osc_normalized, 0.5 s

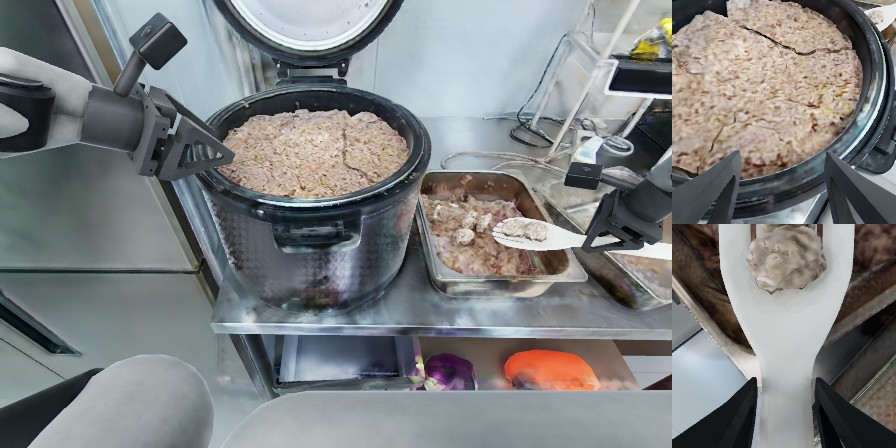R 434 -369 156, 15 18 -97, 81 -58 2, 36. L 422 208 345, 48 -67 -57, -82 -57 -1, 53. Base. Camera 65 61 571, 70 0 -71, 0 -100 0

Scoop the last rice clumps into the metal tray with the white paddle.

[0.072, 0.145, 0.062, -0.451, 0.324, 0.019, 0.50, 0.000, 0.000, 0.000, 0.000, 0.000, 0.000, -0.20, 0.000, 0.000, 0.000]
